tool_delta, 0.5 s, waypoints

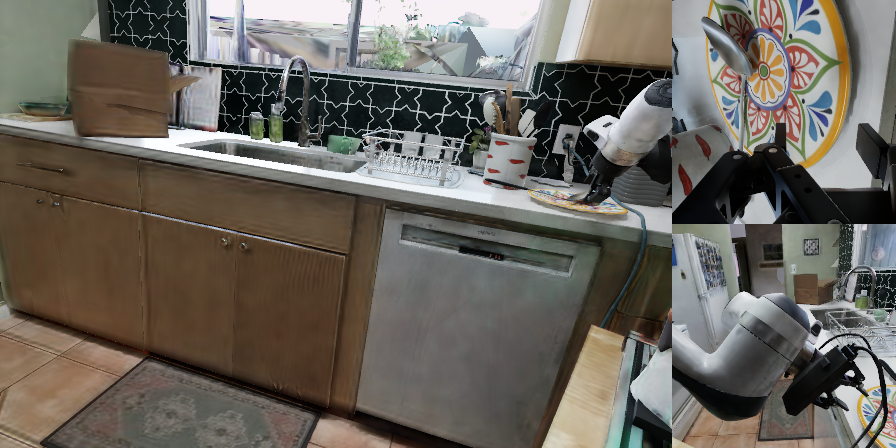R 688 181 993, 22 70 68, -23 72 -66, 56. Camera 256, 3 32 95, 100 -10 0

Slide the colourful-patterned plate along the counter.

R510485555499502499445
